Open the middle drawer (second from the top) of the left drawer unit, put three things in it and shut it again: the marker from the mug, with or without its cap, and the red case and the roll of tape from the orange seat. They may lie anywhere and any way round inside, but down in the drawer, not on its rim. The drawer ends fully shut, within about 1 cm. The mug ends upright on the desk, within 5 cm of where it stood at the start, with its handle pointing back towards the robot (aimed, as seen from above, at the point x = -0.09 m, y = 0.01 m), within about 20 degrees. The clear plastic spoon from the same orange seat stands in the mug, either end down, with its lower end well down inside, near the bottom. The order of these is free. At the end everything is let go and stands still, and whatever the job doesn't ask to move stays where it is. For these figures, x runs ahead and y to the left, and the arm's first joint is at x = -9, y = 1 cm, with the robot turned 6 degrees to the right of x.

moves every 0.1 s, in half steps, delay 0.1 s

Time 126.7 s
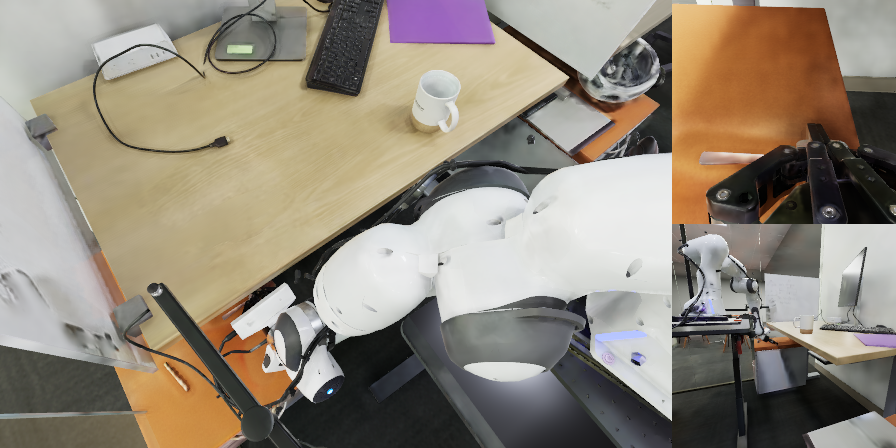C563 R449721316443547568577501564001e540587282

R534492452499512496500
R534492452499512496500
R534492452500512494500
R537490451502512494500
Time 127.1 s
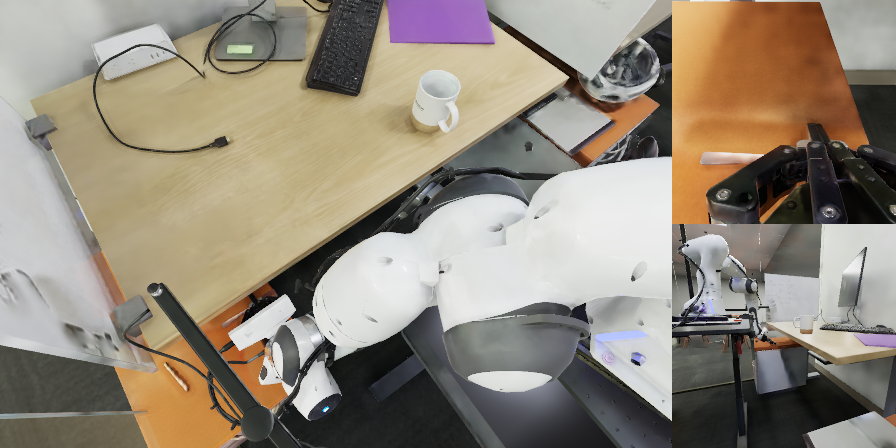C563 R450721310447548570580502560001e540587280

R537490451502514494500
R537490449501514496500
R537490449501514496500
R537490449501514496500
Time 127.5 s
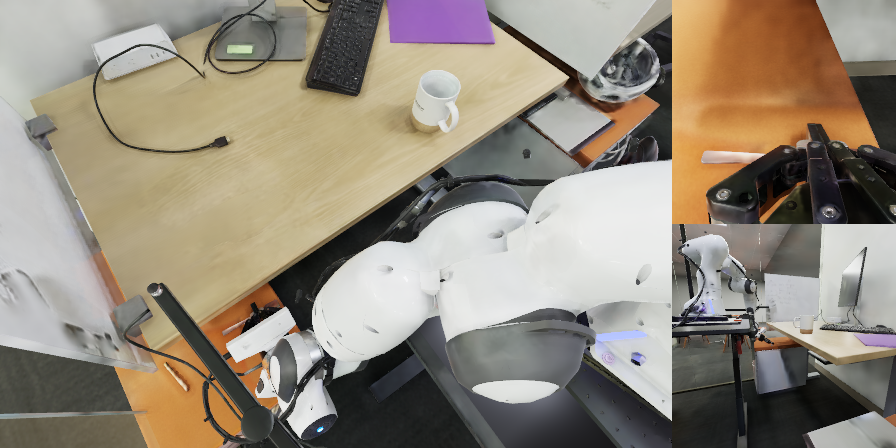C563 R452721304451550572583502555001e539586278

R537490449502514494500
R537490451504512495500
R537490451504510495500
R538490453503508497500
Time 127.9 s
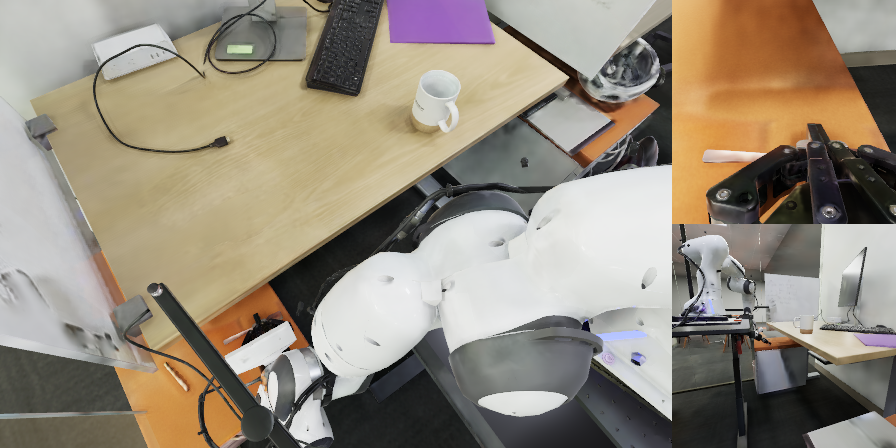C563 R454721298456551574586502550001e539586275

R541490457503506497500e493474456
R547490458503504497500e493470456
R550490457
R551490458
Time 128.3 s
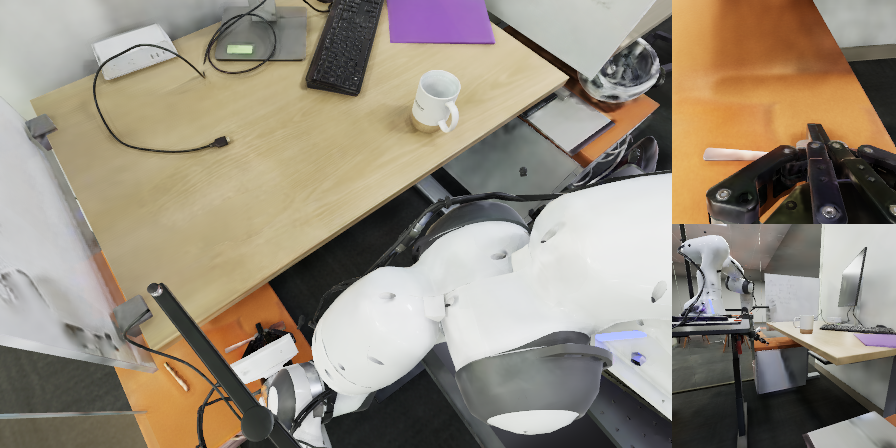C563 R456721292458552574587501549001e539586272

R555490461501502498500
R556490463
R558490462
R561490461498506499500
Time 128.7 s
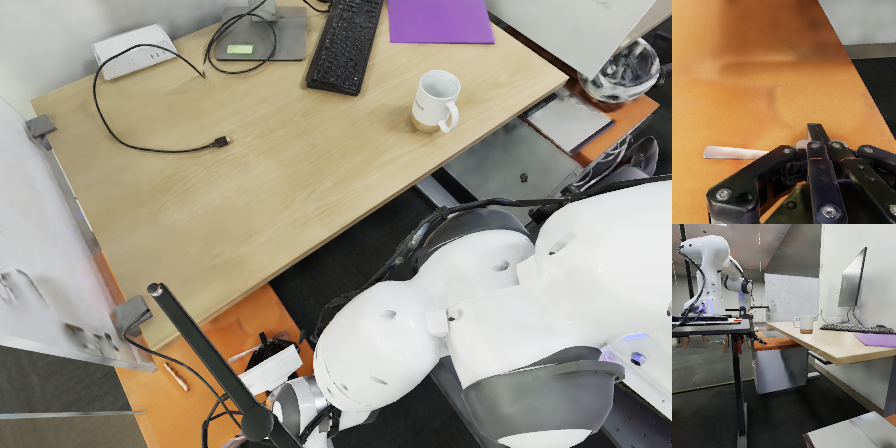C563 R459721287458553574587500550001e539584269

R562490459
R563490460e495460456
R563490460501506498500e496462455
R563490460
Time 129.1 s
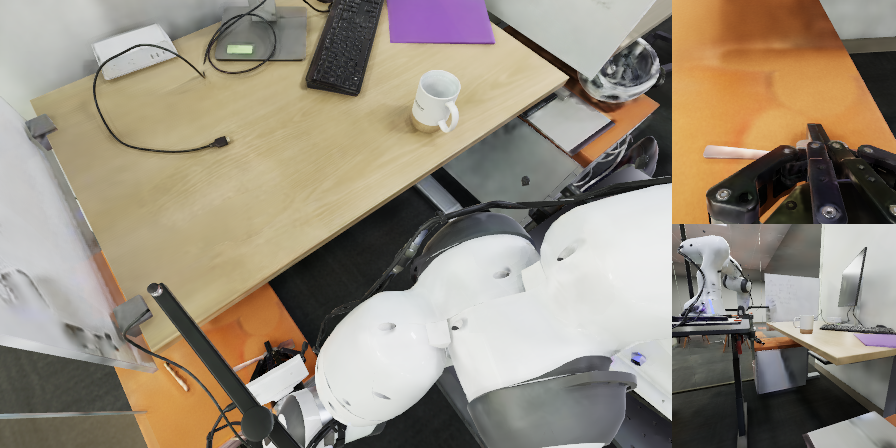C563 R462721282459554573587500549001e539582267

R561490461500504500500
R552478477
R545466491
R538448500
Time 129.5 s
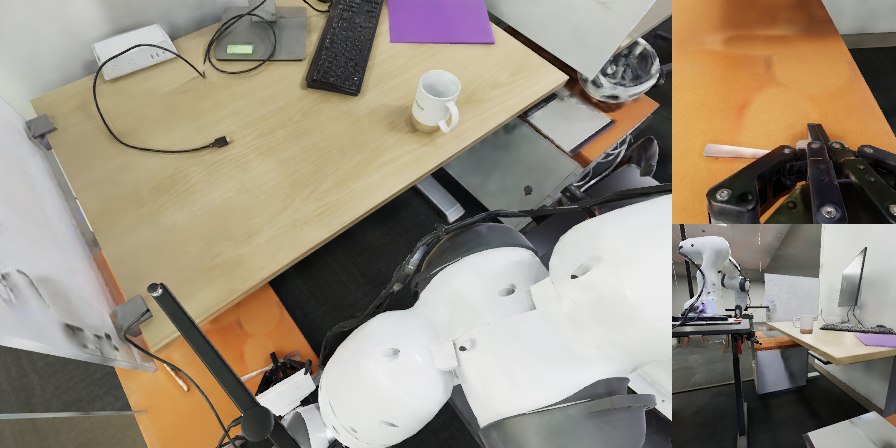C563 R466721276459555573587499549001e539580264

R530428503
R523428505
R522436509503504503500
R524450512503504503500
